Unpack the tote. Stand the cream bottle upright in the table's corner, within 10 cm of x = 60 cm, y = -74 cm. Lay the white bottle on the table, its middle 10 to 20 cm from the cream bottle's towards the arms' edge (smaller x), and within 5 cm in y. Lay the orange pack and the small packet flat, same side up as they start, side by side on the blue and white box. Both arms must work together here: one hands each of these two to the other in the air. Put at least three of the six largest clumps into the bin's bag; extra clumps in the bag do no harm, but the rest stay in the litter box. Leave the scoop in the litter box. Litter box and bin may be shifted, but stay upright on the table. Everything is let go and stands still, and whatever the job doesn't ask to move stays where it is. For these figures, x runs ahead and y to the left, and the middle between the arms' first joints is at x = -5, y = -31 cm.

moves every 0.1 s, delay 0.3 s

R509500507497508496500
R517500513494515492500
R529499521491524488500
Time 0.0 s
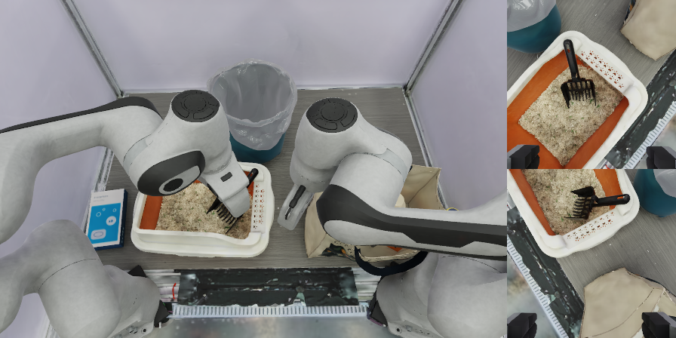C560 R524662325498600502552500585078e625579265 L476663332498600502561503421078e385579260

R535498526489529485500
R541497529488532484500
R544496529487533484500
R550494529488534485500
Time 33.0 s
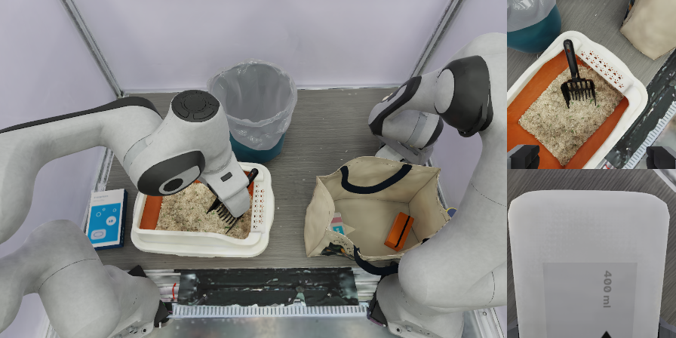C560 R613735399492599490564497423066e597592337 L476663332498600502561503421078e385579260

R501499503501501501514
R501499503501501501512
R501499502501500501509
hold
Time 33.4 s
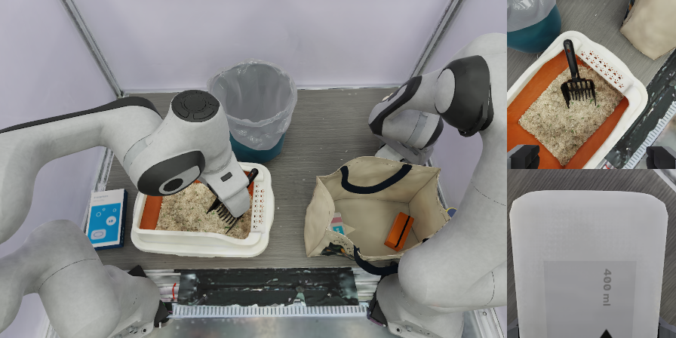C560 R613735399492599490564498423067e598592337 L476663332498600502561503421078e385579260

Re497500500
Re495500500
hold
hold
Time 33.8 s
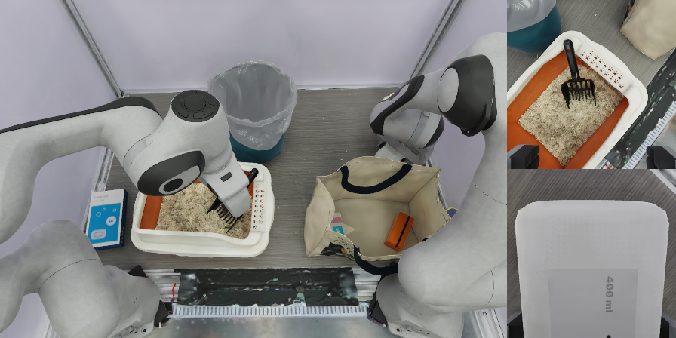C560 R613735400491599492563499422078e599592337 L476663332498600502561503421078e385579260

hold
hold
hold
hold
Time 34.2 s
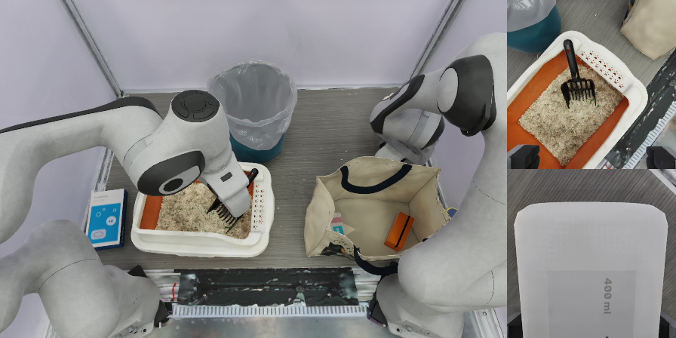C560 R613734400490599492563500423078e598592337 L476663332498600502561503421078e385579260

hold
hold
hold
hold
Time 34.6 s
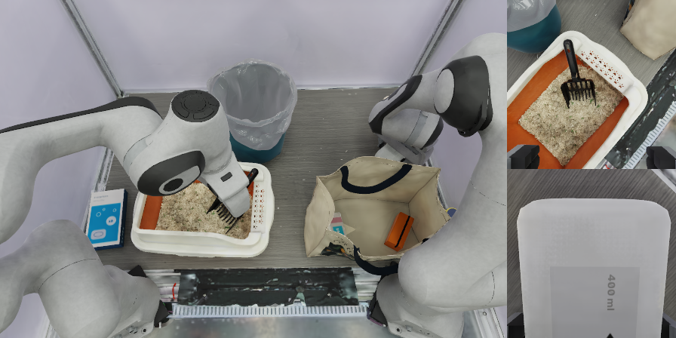C560 R613735400491599492564499423078e597592337 L476663332498600502561503421078e385579260

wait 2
R500493500501500499500
R502487500502499499500
R502480500503498498500
R501473498503498498500
R500467496504496497500
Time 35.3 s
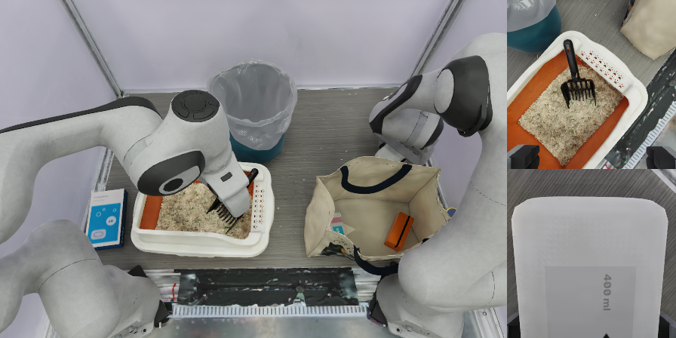C560 R613735399491599491564499423078e597592336 L476663332498600502561503421078e385579260

R499462493504494497500
R498456493504491496500
R496452492505490495500
R493445493506485494500
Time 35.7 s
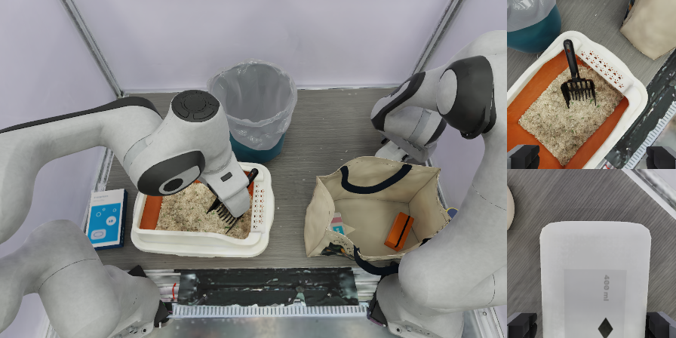C560 R614728401493600495565501424078e597589332 L476663332498600502561503421078e385579260

R489440493508482493500
R483435493509476491500
R479432494511471489500
R475435493511468487500
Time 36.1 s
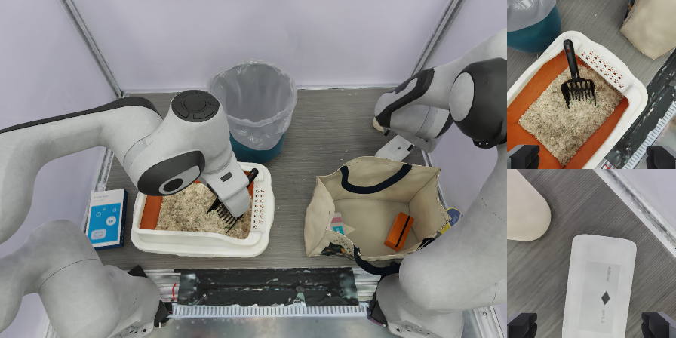C560 R613717402497600499574502433078e596583324 L476663332498600502561503421078e385579260

R474440492512467487500
R474447490512467486500
R475452489512466485500
R475457488512465484500
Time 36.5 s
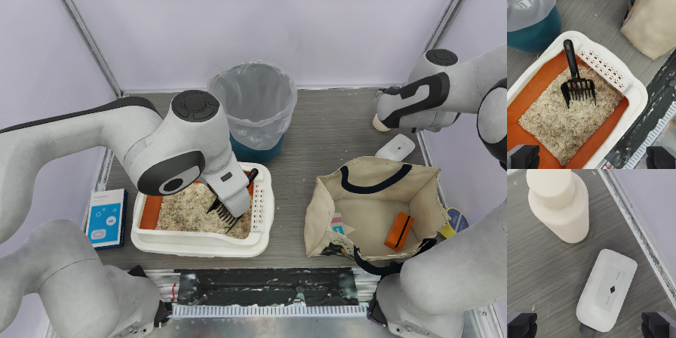C560 R608699405506599510591498458078e597576309 L476663332498600502561503421078e385579260

R475460488513464484500
R475463486513464484500
R476465485514464483500
R478467483514464483500
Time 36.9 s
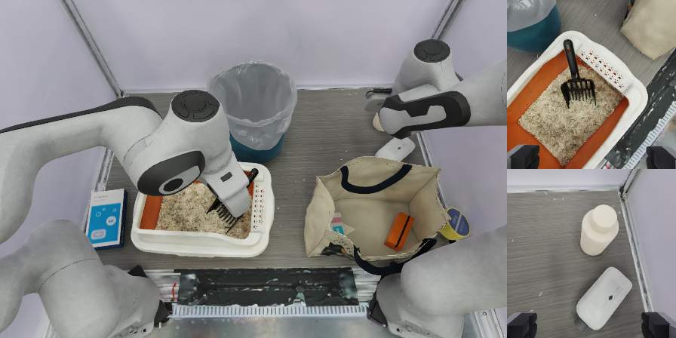C560 R601685404516596524599486490078e599573296 L476663332498600502561503421078e385579260

R479469481514464482500
R481471478514464482500
R482472476514464481500
R482474474513464481500
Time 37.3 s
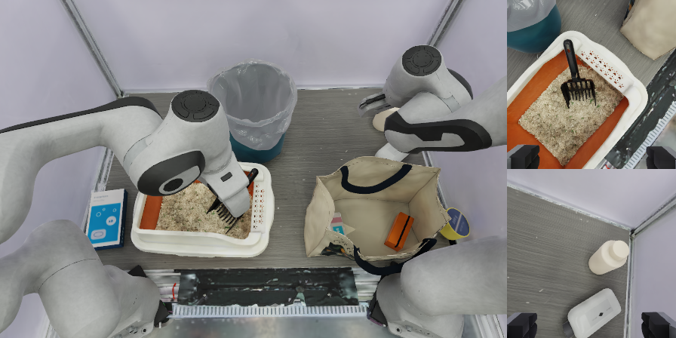C560 R593674403520588543591466526078e601572284 L476663332498600502561503421078e385579260

R483476471512464480500e502506453
R483479469512464480500e502507454
R483481468511465480500
R484485466510465479500
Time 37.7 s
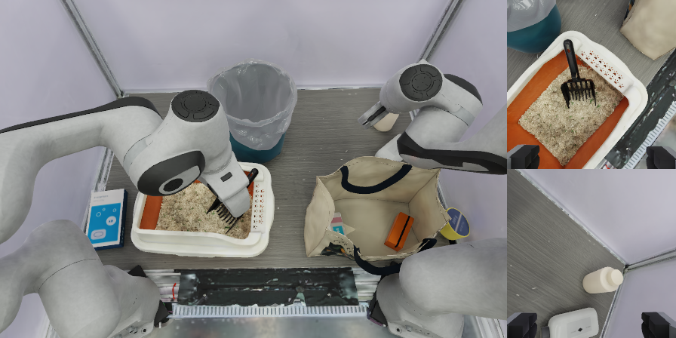C560 R588667399519579558572448546078e601572275 L476663332498600502561503421078e385579260

R485487465509465479500
R486491462507465478500
R487494460506465477500
R488497458505465477500
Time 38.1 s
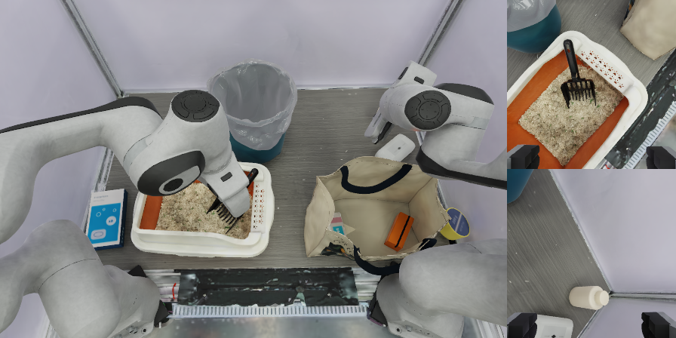C560 R582660392510568573536429561078e602574264 L476663332498600502561503421078e385579260

R489499456504464477500
R490502454503464478500
R491505453503464478500
R492509451502465477500
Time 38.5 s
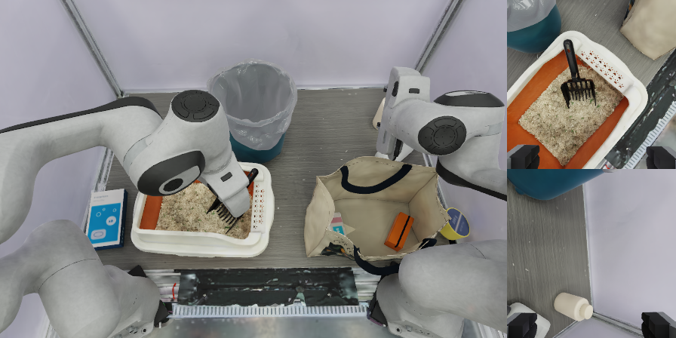C560 R579657385501563578502422563078e603576257 L476663332498600502561503421078e385579260

R491512450501465477500e495513471
R491517449499466476500
R493522448497467474500
R495530449495468472500
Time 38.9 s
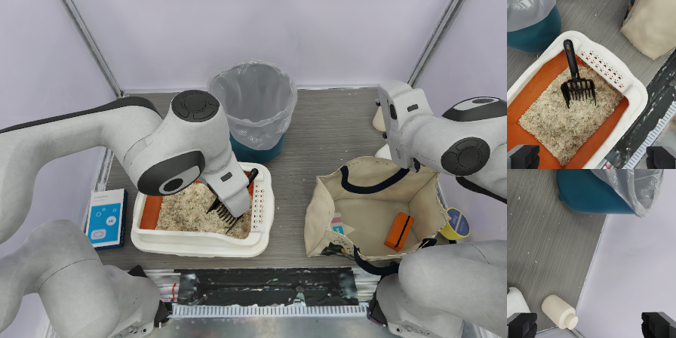C560 R576657375487561578464424554078e603579250 L476663332498600502561503421078e385579260

R497536450493470471500e480504490
R499545454490472470500e481499501
R501552457488473469500
R503558463487476470500
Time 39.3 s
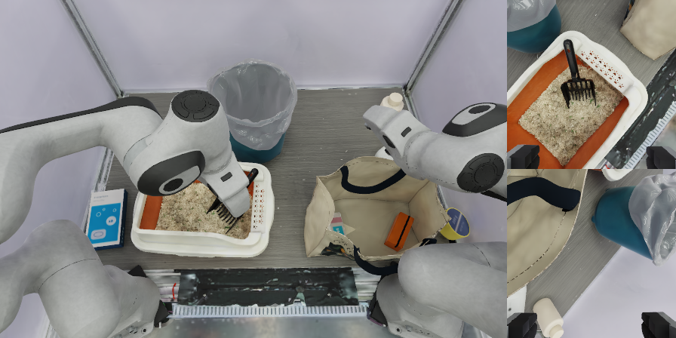C560 R572662364478567571431438537078e600581246 L476663332498600502561503421078e385579260

R507564466485478471500
R510567470484481473500
R511568473484483475500
R511567475485485479500
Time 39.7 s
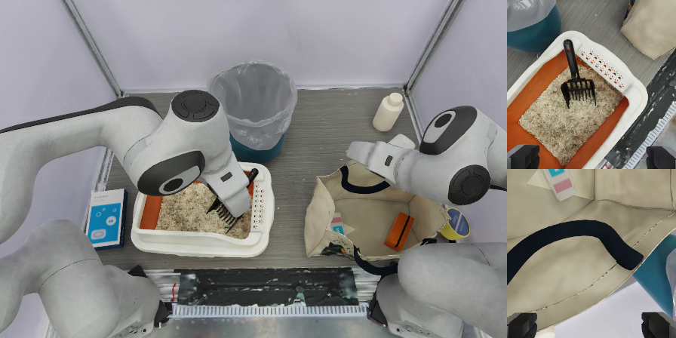C560 R570674354482577561408464518078e595580248 L476663332498600502561503421078e385579260

R511565476486486481500
R509564475486486485500
R508563473486486487500
R504563470485486490500
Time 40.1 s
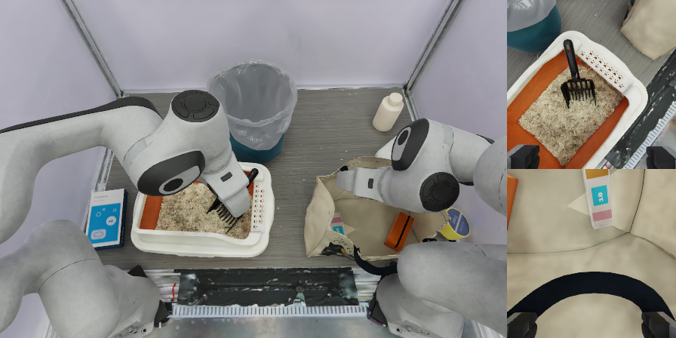C560 R570692347492587549401489503078e588575261 L476663332498600502561503421078e385579260

R502563468485486493500
R498561465483488497500e514501592
R494560462481489499500e517507598
R491554463480492501500
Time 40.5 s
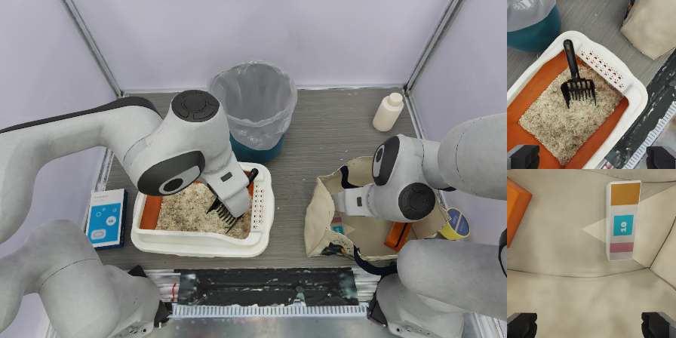C560 R570706342496591542400499492078e586573276 L476663332498600502561503421078e385579260

R488548465481494503500
R489534475485497503500
R493521484490497502500
R497512489494498501500
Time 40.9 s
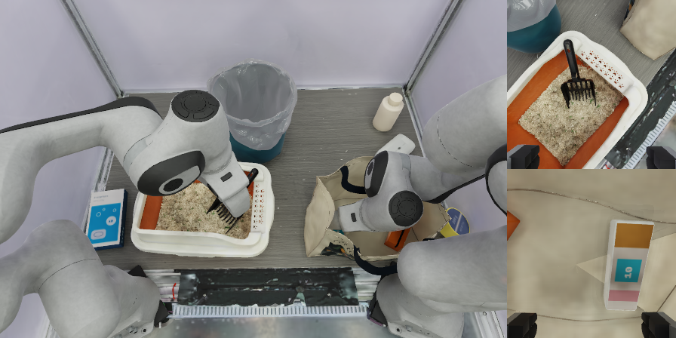C560 R568720335494596529401499483078e589574296 L476663332498600502561503421078e385579260

R500507492496498501500
R502504492497498500500
R503503492498498500500
R503503493
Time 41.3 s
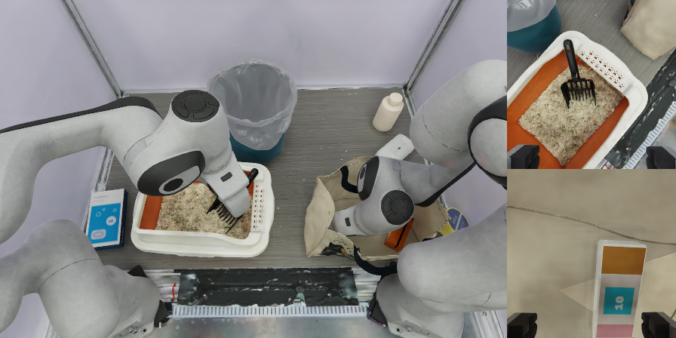C560 R565726331492598521402495483078e590577309 L476663332498600502561503421078e385579260

R503502494
R502501495
R501500497
R501500498
